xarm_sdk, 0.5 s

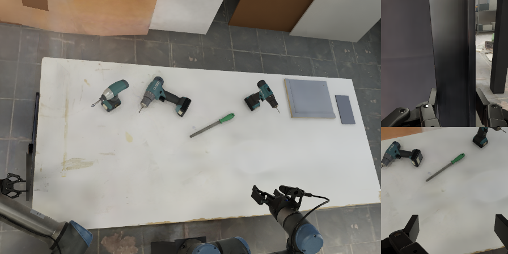R 246 -449 523, 59 -7 -80, -20 -98 -6, 88. L 418 484 -271, -1 -99 -15, -100 2 -6, 46. Camera 145 193 1604, 29 -31 -90, -9 -95 30
right.set_servo_cartesian([245.5, -449.5, 522.8, -175.7, -36.6, -14.2])
right.set_gripper_position(850)
left.set_servo_cartesian([417.5, 483.5, -270.8, -158.3, -80.5, -112.4])
left.set_gripper_position(443)

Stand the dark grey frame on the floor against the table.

right.set_servo_cartesian([245.4, -449.5, 522.8, -175.6, -36.6, -14.2])
left.set_servo_cartesian([420.9, 481.8, -276.0, -162.2, -80.1, -108.5])
left.set_gripper_position(50)
